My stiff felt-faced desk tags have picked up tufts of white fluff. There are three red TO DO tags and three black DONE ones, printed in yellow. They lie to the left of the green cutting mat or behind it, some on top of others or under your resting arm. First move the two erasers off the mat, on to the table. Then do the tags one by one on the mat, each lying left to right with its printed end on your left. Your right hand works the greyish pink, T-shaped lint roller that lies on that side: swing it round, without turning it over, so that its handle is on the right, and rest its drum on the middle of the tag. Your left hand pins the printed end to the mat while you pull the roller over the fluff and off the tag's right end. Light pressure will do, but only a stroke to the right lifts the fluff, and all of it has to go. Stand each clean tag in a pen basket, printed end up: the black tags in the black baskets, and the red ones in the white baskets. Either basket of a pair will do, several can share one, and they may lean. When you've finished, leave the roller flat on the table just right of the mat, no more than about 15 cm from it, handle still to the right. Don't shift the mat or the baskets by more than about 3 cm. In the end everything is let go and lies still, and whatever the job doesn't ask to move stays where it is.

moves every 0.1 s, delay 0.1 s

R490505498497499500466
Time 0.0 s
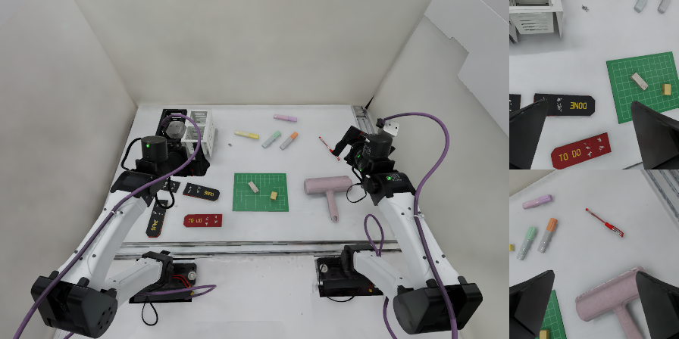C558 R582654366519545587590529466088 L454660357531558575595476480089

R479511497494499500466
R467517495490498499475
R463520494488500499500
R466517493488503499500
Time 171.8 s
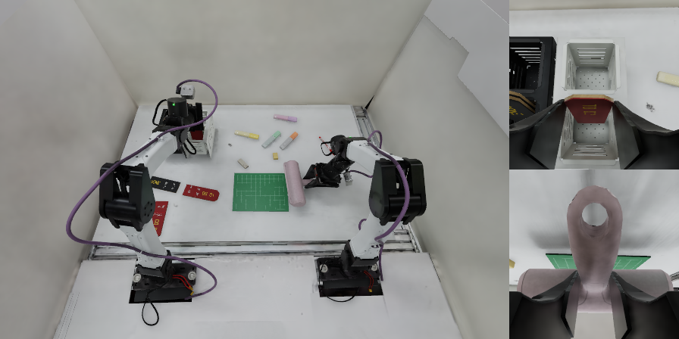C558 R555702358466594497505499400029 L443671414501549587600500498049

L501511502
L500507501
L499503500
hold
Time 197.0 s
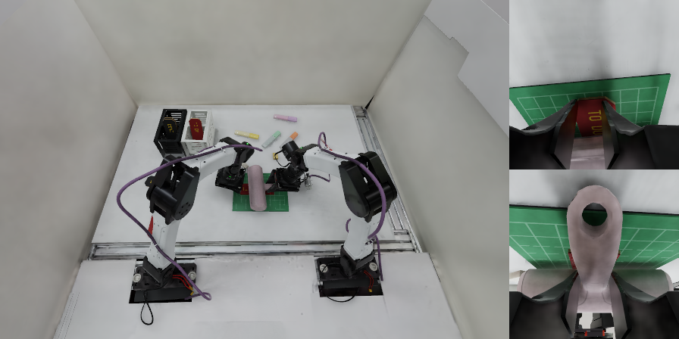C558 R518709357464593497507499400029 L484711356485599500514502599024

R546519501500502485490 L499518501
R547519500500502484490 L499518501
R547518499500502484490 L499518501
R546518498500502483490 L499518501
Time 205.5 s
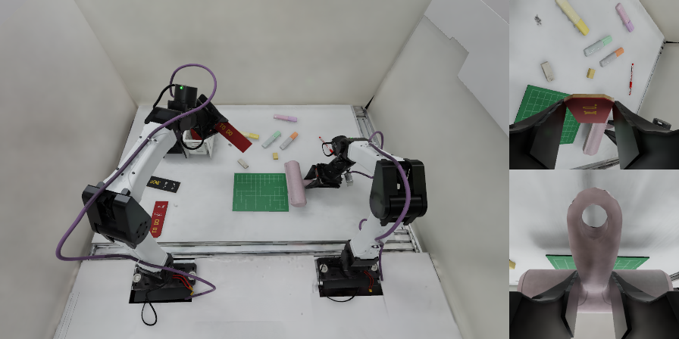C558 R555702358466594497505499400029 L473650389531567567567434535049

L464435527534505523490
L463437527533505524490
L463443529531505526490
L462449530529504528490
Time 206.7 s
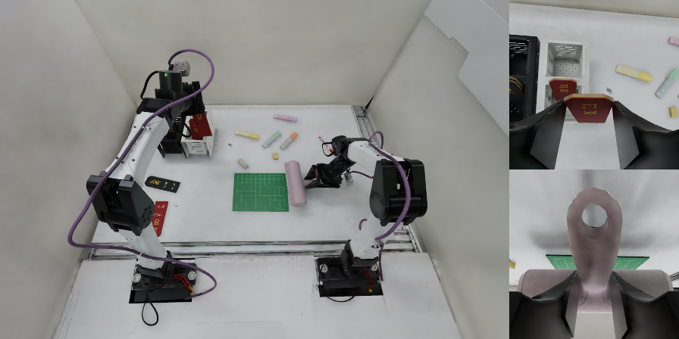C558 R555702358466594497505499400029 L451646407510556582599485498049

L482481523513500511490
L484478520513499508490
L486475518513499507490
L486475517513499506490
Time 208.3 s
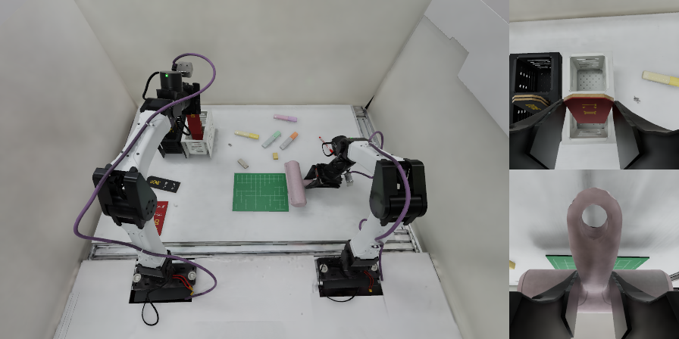C558 R555703358466594497505499400029 L445650413503555583600502495049

L502486504505501499490
L504491502503501499490
L504495500
L503497498
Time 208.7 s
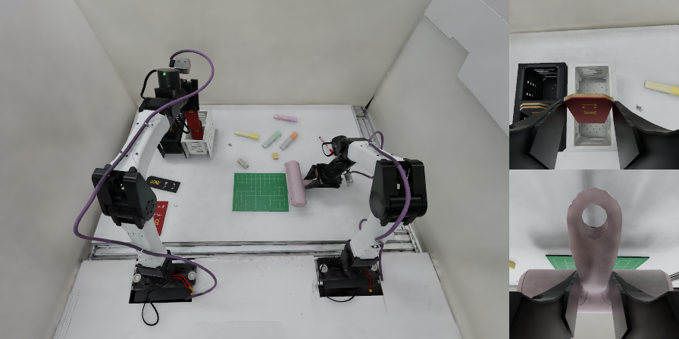C558 R555703358466594497505499400029 L444647415502550587600503496049

L503499498
L503500498
L503500498
L502500498
L502500498
L502500498
L502500498
L502500498
L501500498
L501500498
L500500498
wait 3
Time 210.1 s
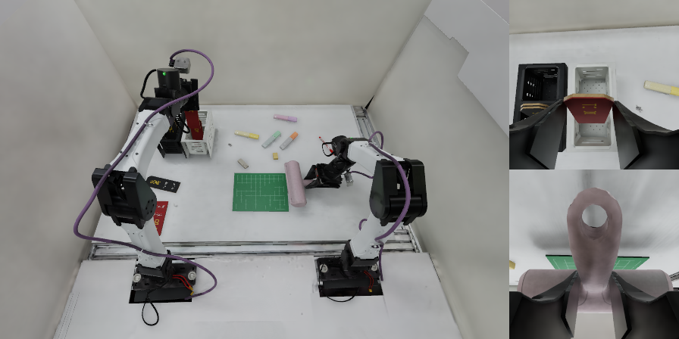C558 R555703358466594497505499400029 L444647415502550587600503496049

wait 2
L500504499
L499509498
L499522497
L500532497
L501539498
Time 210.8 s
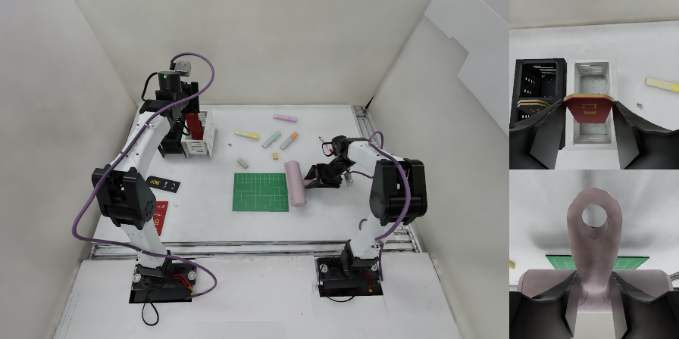C558 R555703358466594497505499400029 L443651414502552585600503496049

L501537500504500499490
L501531502505500499490
L501514504507500499490
L501507505507500499490
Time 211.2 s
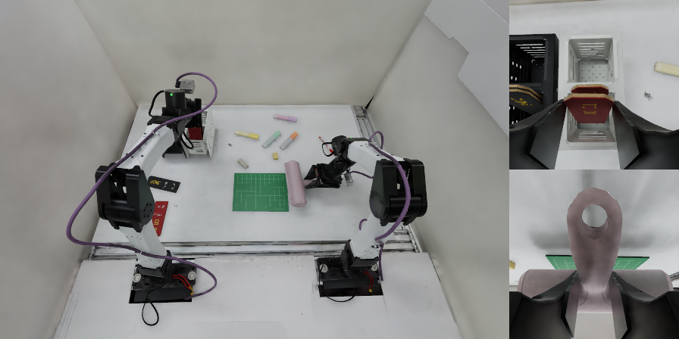C558 R555703358466594497505499400029 L443666412502555583600503496049

L501505505507500499490
L500510502505500500490
L500512501504500500490
L500510501504500500490
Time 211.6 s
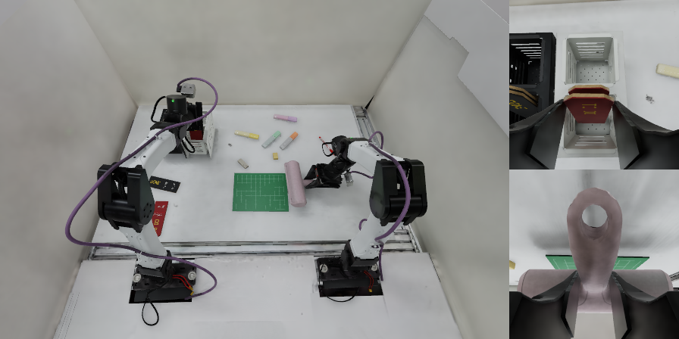C558 R555703358466594497505499400029 L443669412502553585600502496049

L500508501504500500490
L500508501503500500490
L500508501
L499508501
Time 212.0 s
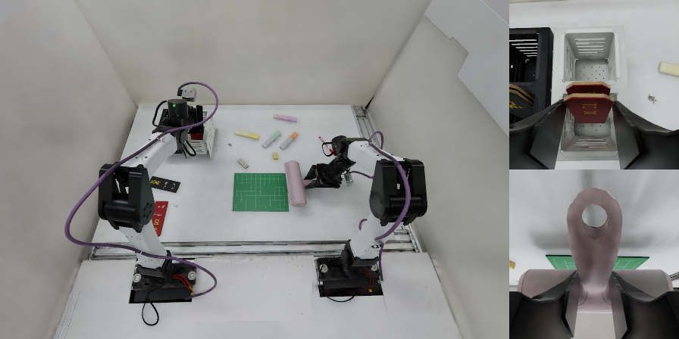C558 R555703358466594497505499400029 L443672412502552586600502496049

L499509500
L499509500
L500507500
L500505501
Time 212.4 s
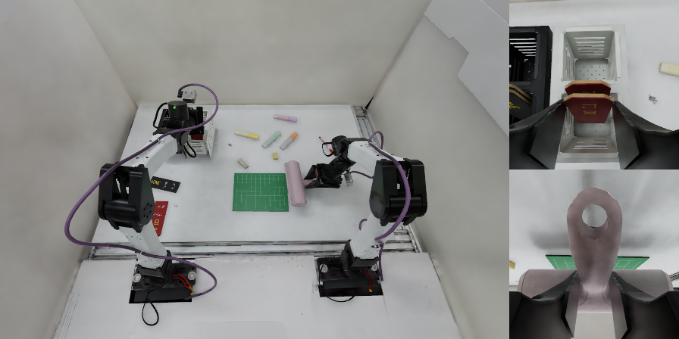C558 R555703358466594497505499400029 L443673412502551586600502496049

L500505500
L499506500
L499506500
L499503500
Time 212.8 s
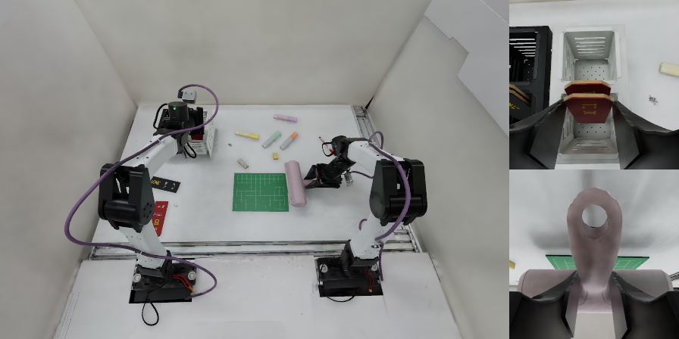C558 R555703358466594497505499400029 L443674412502550586600502496049

hold
hold
hold
L500502500
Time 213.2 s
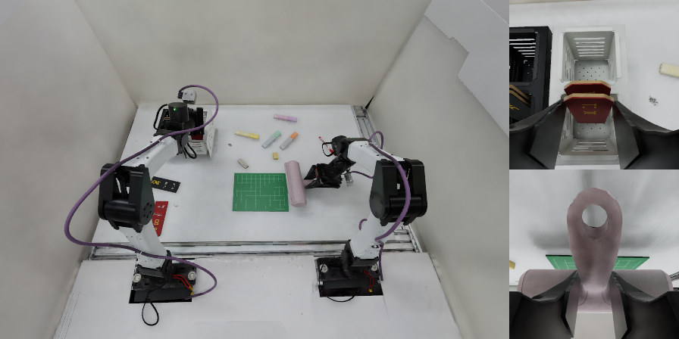C558 R555703358466594497505499400029 L443674412502550587600502496049

L500502500
L500502500500500500518
L499502500500500500518
L499502500500500500516
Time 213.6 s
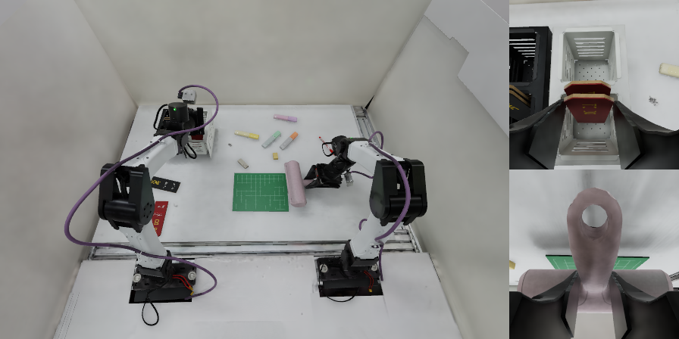C558 R555703358466594497505499400029 L443674412502549587600502496058

hold
hold
hold
hold
L500494491499500500522
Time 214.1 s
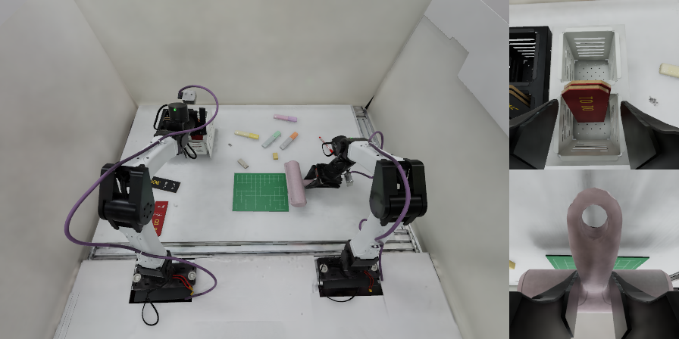C558 R555703358466594497505499400029 L443674412502549587600502496066

L500488483499500500522
L496477467499500500516
L491463454
L484463450499500500500
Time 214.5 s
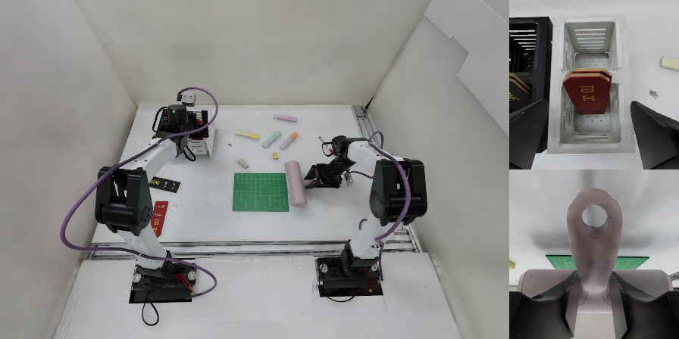C558 R555703358466594497505499400029 L443674409502551586600502496088

L478471452496500500500
L476488458492500501500
L470509458487500501500
L468519457485501502500
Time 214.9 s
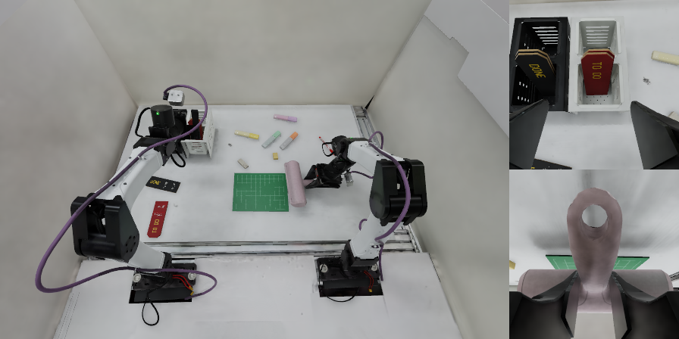C558 R555703358466594497505499400029 L438660395502548588600501497088

L471521456486502501500
L474519455487502501500
L479519454488503501500
L482520455489503501500
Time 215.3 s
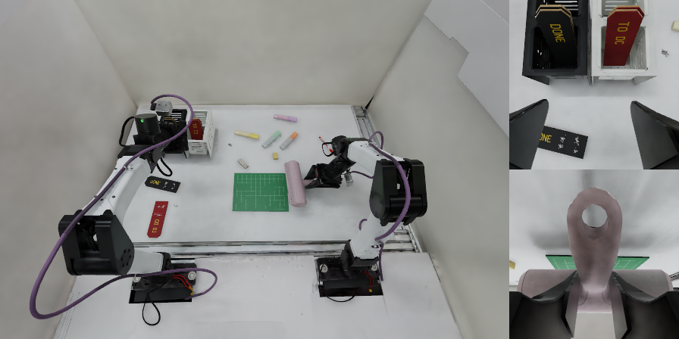C558 R555703358466594497505499400029 L429665384501557582600501498088

L484522454489503500500
L485524454488503500500
L487524454488503500500
L488525454488503500500
